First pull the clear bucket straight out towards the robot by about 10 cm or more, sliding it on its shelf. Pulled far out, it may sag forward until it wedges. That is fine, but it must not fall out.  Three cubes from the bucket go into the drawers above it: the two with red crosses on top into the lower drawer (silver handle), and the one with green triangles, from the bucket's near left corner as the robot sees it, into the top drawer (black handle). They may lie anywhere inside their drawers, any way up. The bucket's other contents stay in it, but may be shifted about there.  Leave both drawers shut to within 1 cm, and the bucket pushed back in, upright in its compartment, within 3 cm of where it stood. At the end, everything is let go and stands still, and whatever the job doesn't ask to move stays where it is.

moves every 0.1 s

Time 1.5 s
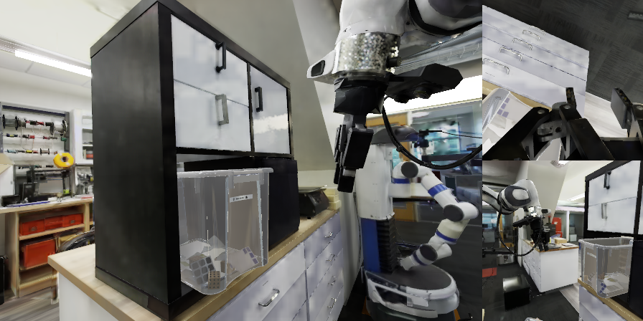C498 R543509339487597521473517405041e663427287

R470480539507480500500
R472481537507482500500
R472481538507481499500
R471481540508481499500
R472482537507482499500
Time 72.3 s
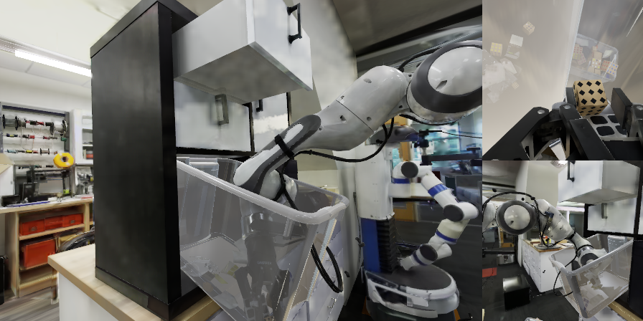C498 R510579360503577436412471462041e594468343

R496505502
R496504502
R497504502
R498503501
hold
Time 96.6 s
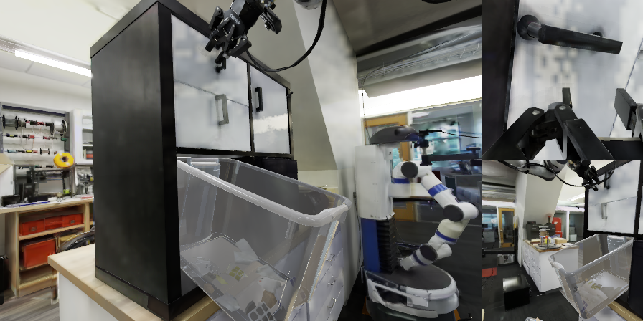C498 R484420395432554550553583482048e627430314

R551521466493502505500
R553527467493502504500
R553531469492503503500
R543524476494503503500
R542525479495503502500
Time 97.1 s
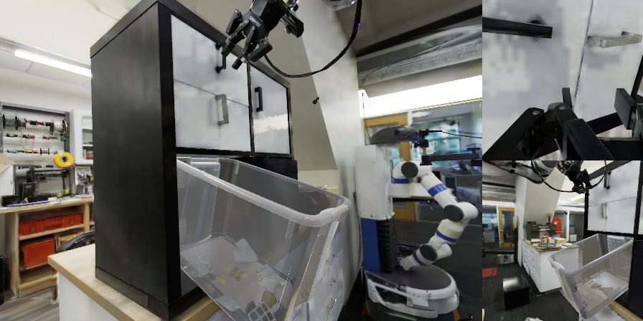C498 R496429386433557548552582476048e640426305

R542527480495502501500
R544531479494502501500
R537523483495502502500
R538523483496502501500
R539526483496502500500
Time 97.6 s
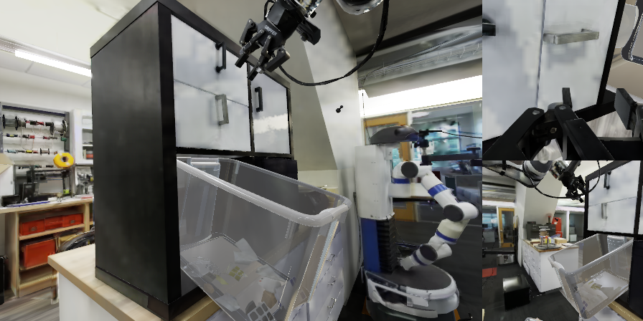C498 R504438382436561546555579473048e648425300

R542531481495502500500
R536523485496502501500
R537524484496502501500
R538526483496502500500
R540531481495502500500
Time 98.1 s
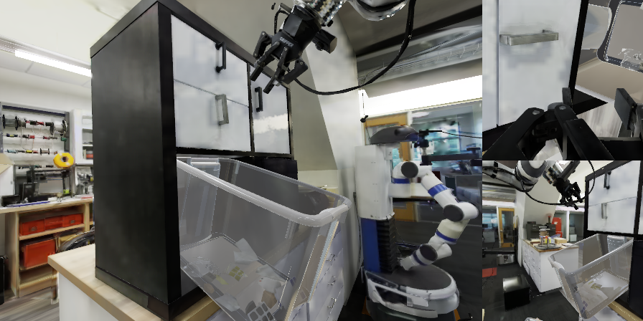C498 R514450377440566545560574470048e656425294

R534523484495502501500
R535524483495502500500
R536527482495502500500
R539533480495502499500
R533525483495502500500
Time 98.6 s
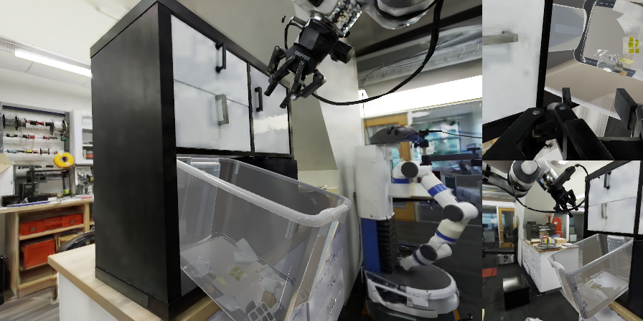C498 R522461374444571544564570467048e662426290

R535526482495502500500
R536528481495501499500
R539533479494501498500
R533525481495501500500
R534527481495501500500
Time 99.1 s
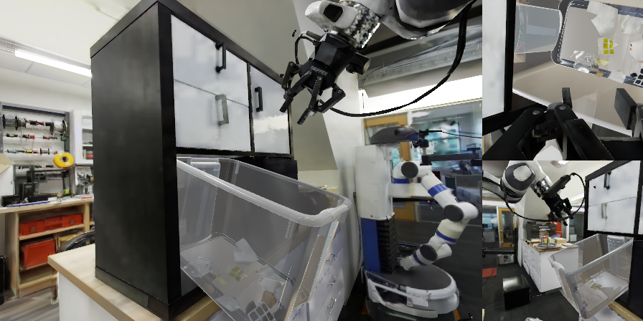C498 R530471370448574542567566465048e667427287

R535529480495501499500
R538535478494502499500
R532526481495502500500
R532527481495502500500
R533529480495502500500
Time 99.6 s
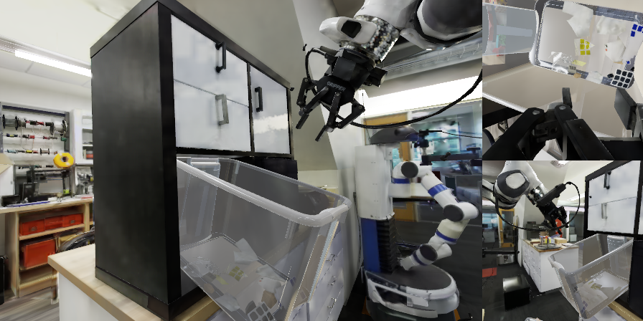C498 R538483366453578541570561463048e672429283

R536535479494502500500
R530527482495502501500
R529528482495503503500
R529531482495503504500
R530537481495504505500
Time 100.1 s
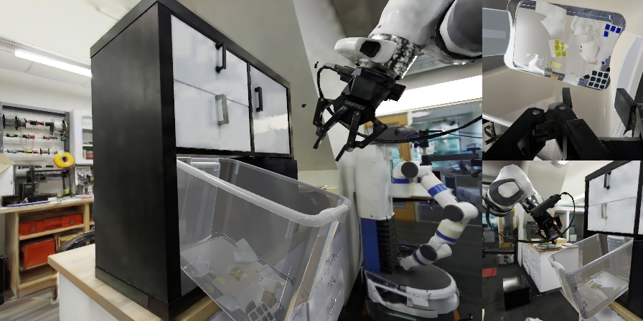C498 R546494363457582539572557460048e676431281

R524528484496503506500
R520527485496504508500
R516525487496505510500
R514525488496505511500
R513523489496505511500
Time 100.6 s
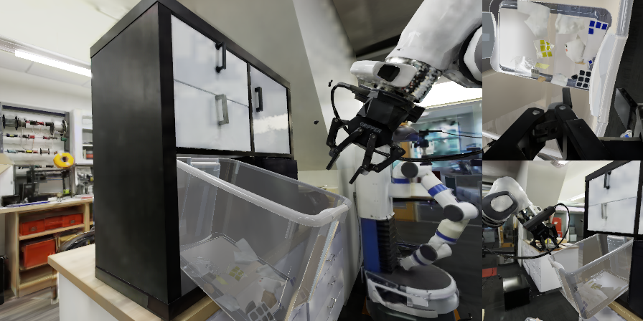C498 R551507360456581538569558456048e679432279

R512515491497504509500
R510511493497504509500
R508509494498503508500
R507508495498503508500
R507509496498503507500
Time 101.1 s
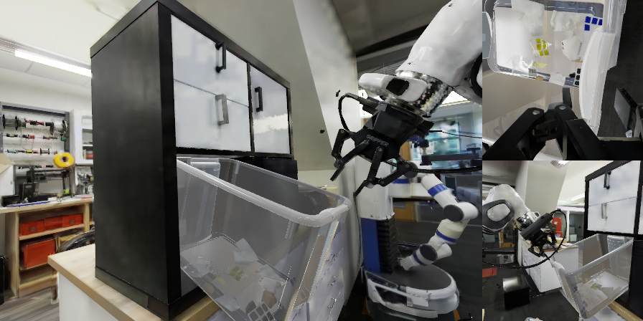C498 R552512358454580538566560454048e679432279

R507509496498503507500
R506509497498503506500
R506509498498503506500
R505506498498503506500
R505504499499503505500
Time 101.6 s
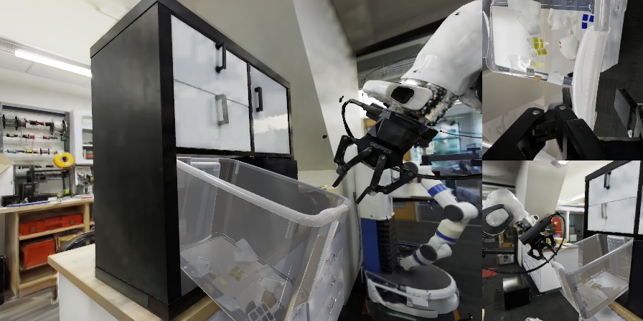C498 R552515358452579538564561453048e679432279

R505501499499503505500
R505500499499503505500
R505499499499503505500
R505499499499503505500
R506500499499502504500
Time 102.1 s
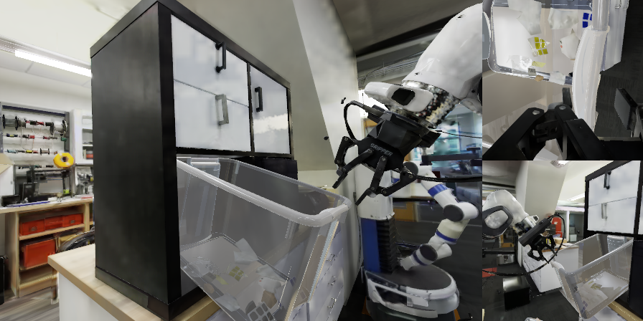C498 R552516358451579538562562452048e679432279

R506499499500502503500
R505497499
R503497499
R501498499
hold
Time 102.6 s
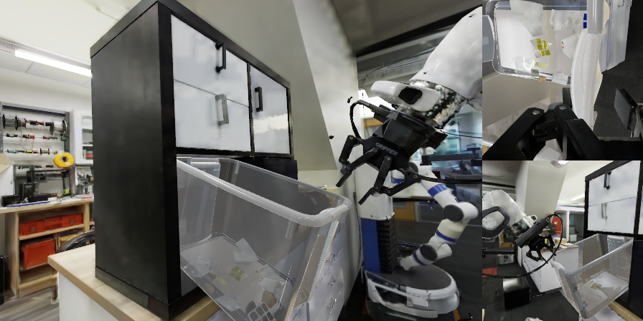C498 R554515358450577539560564451048e681433277

hold
hold
hold
hold
hold
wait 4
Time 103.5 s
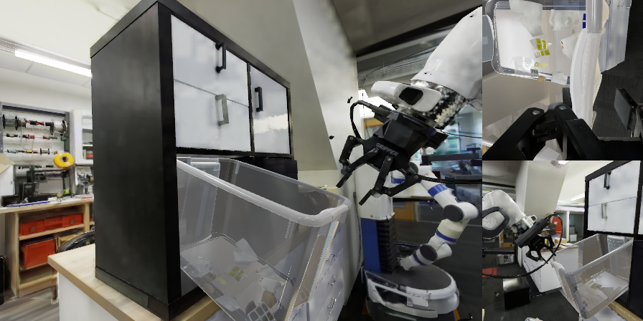C498 R554515357450577539560564451048e681433277

hold
hold
R499498501
R499498501
R499498501
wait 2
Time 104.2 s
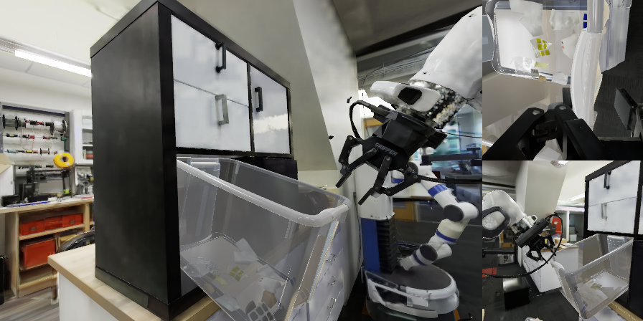C498 R554515357450577539560564451048e681433277

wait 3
R498507502
R497514504
R494520506
R491523507
R489525508
R488525509
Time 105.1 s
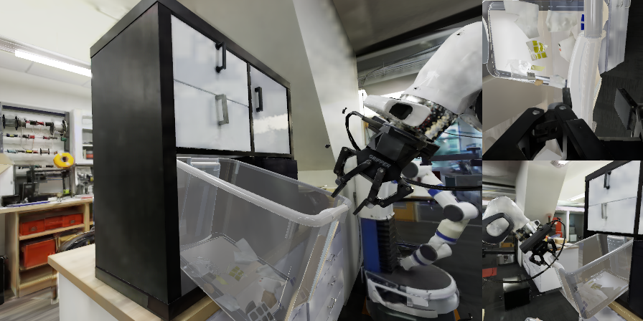C498 R552522360450578538560563450048e673430281

R488521508
R488517507
R490510505
R493504502
R495501501501499500460
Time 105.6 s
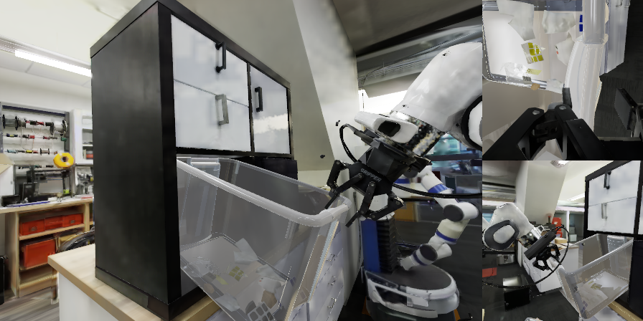C498 R549527362451578538560562450046e665427285

R497498500501499500460
R498498499501499500460
R499499499501499500466
R500500499501499500475
R501501499500500500480
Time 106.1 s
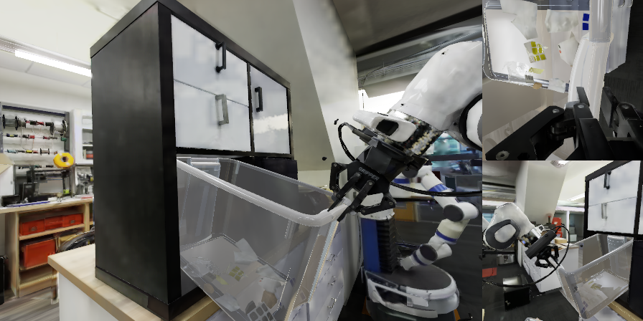C498 R548526362450578538560563451021e664427285

R501502499500500500480
R501502499500500500480
R501502499
R501502499
R501502499
R501502499
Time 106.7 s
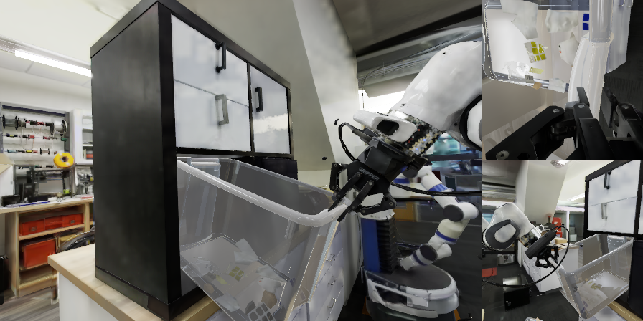C498 R548526362450578539560563451020e664427285

R497496502499500498490
R493490505498500497490
R484480511496500494490
R476470516494500492490
R468464522492500490490
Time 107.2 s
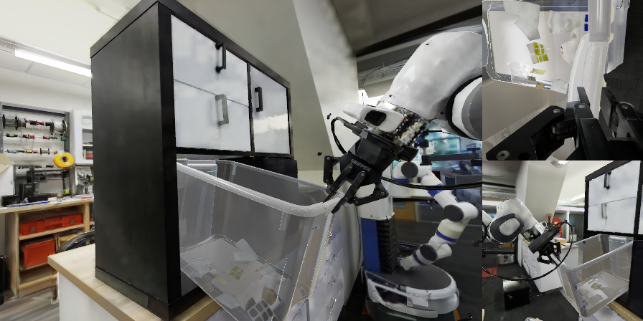C498 R545521364453580538562560449019e664427287

R463464525491499489490
R458469527490499489490
R454475528490499489483
R452482527490499489484
R450484528490499490484
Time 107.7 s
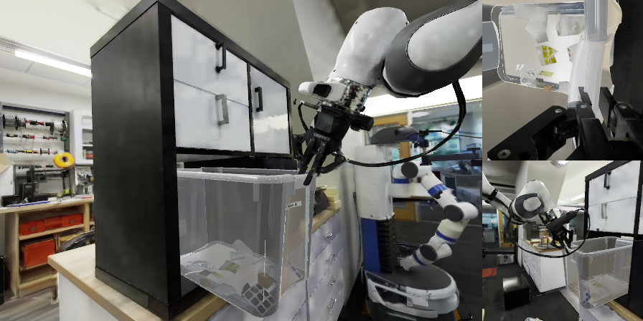C498 R534508374464587533567549444017e656425295

R458491521491498492490
R457494521491498493490
R456495520492499494490
R462498515493499495490
R461500516494499496490
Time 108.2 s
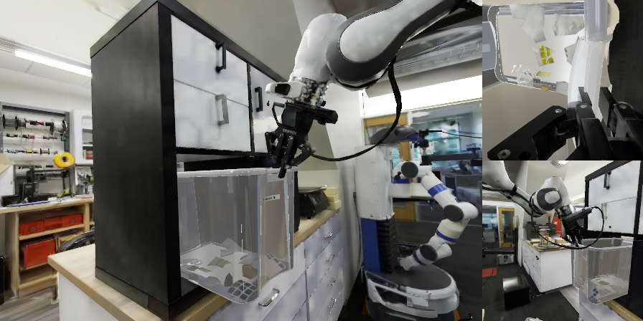C498 R521504383470591528569542441017e642425305

R462499514494499497490
R465499512495499497490
R468499511495499497490
R472499508496499498490
R475499506496499498490
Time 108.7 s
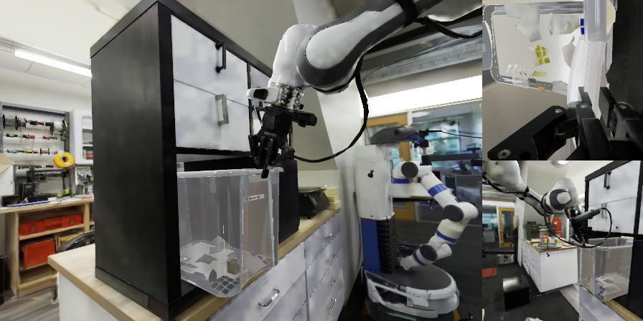C498 R512504389471592527569539440017e633428312

R479499503497499498490
R483499501497499498490
R484499500497499498490
R485499500497499499490
R485499500497499499490
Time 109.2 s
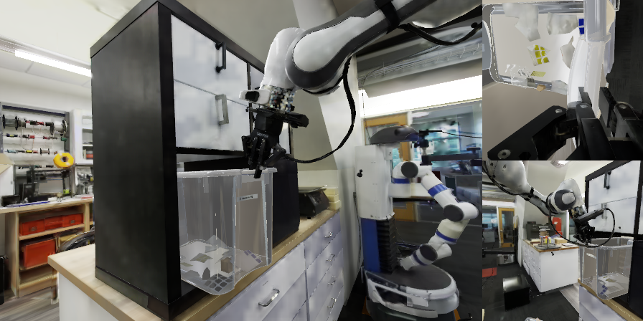C498 R508504391471592526569539439017e629429315

R485499500
R487499498
R489499497
R491499496
R492499495
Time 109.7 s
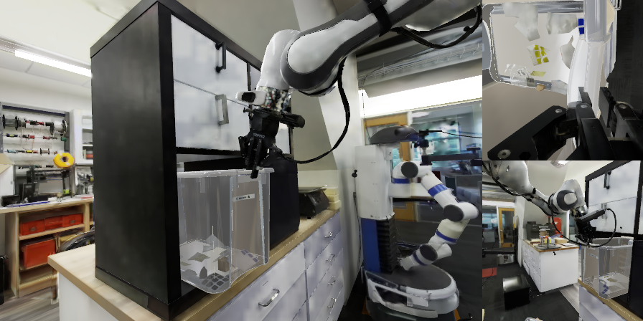C498 R506504393471592526569539439017e627430316

R493499494
R494499494
R494499494
R496499494
R497499495
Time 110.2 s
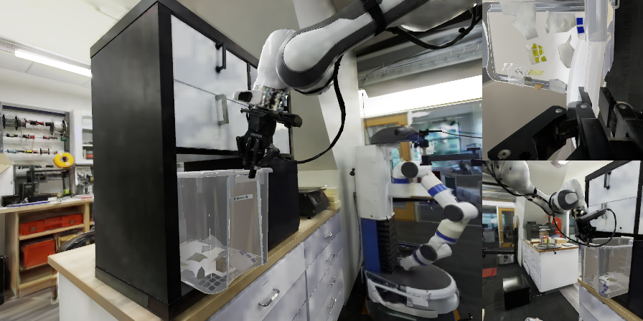C498 R505504392472593525570537439017e626431317

R499500497
R500500498
hold
hold
hold
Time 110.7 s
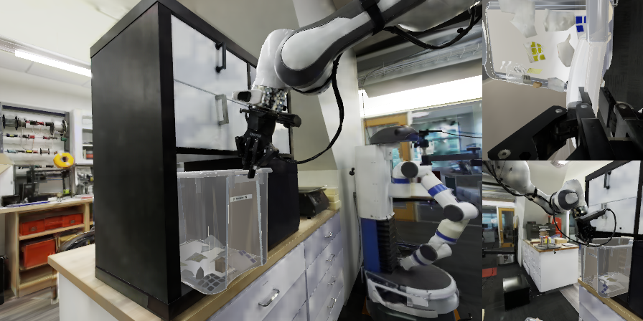C498 R504504391472593524570537439016e625431317

hold
hold
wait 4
R501500499500500500525
R501500499500500500525
R501500499500500500524
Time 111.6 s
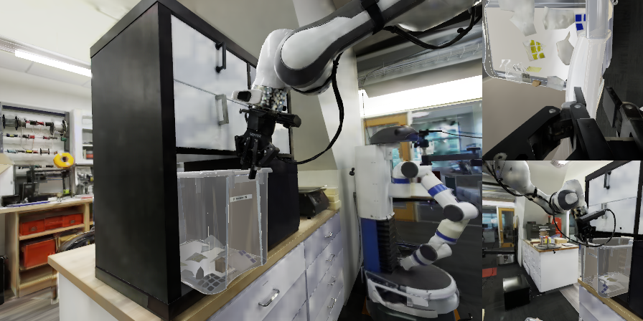C498 R504504391472593523570536439030e625431317

R502499501501501500515
R503499503501501500506
R503498503
R503498503
R503498503
R503498503
R503498503
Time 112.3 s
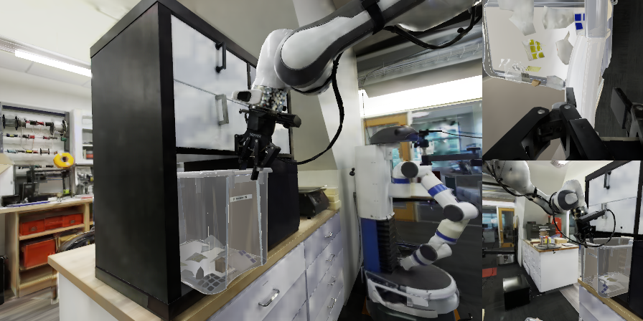C498 R504504391472593523570536439041e625431317

R502499502
R502499502
R504492499
R505484496
R509473492
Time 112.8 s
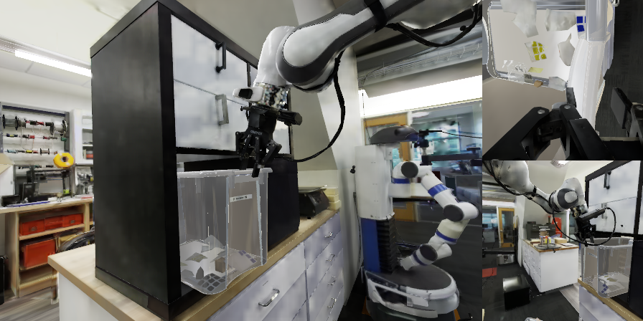C498 R505502391471593524570537439041e627430316

R513466489
R521469482
R526475477
R521486480
R521491479
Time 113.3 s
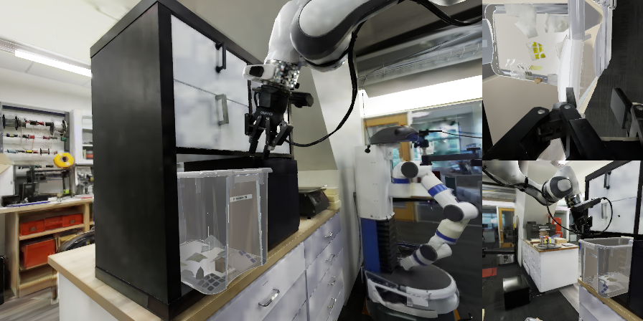C498 R512491387471592525570538439041e634427311

R519493479
R518494480
R513495482
R512495484
R510496485
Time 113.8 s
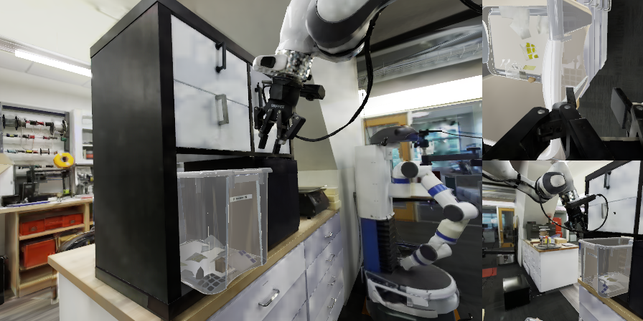C498 R518489383472592526570538439041e640426306

R508497486
R507497486
R506497486
R505496486
R505496487
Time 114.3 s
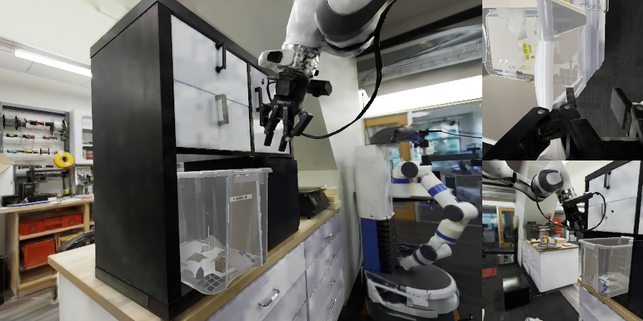C498 R521487381472592526570538439041e643425304

R503497488
R501498490
R499500491
R498500491
R497501492
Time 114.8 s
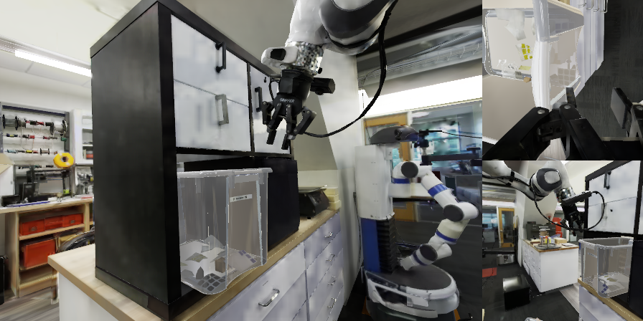C498 R523487380472592526570538439041e645425303

R497500492
R497500493
R497499496
R498499498
R499499500
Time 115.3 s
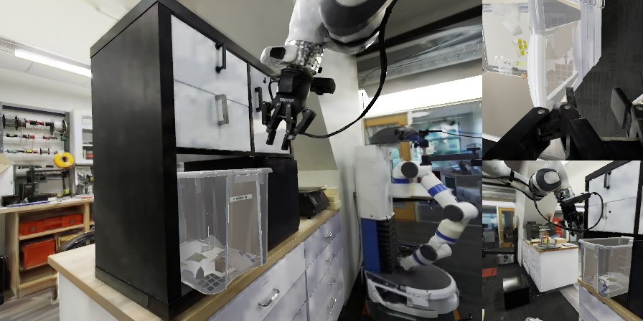C498 R522487378472593524570537439041e645425303

R499498501
R499498501
R499498501
R499499501
hold
hold
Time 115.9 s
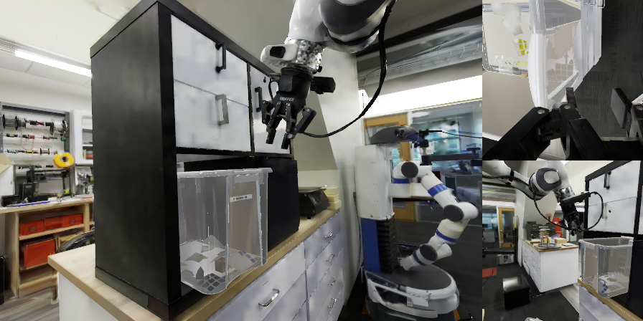C498 R522486377472593524570537439041e645425303

hold
hold
hold
hold
hold
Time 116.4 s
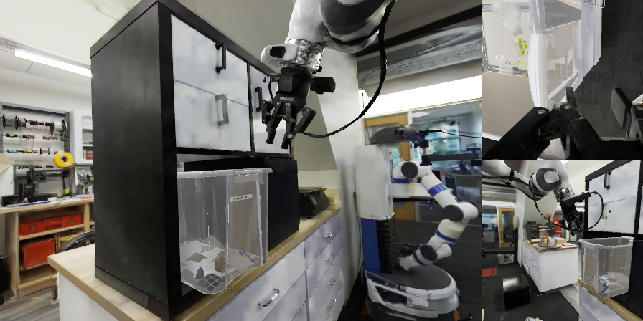C498 R522486377472593524570537439041e645425303

hold
hold
hold
hold
hold
